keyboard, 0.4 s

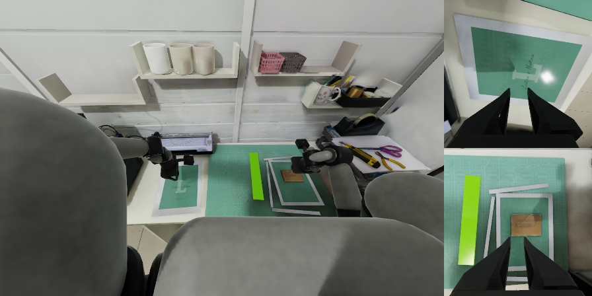R 348 523 385, 4 89 46, 100 -4 -1, 24. L -218 572 368, 8 100 2, 25 0 -97, 32. Base. Camera 640, 1 72 70, 100 -1 0

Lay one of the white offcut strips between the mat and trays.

R> a41 f22 s4 e4 L> f2 x1
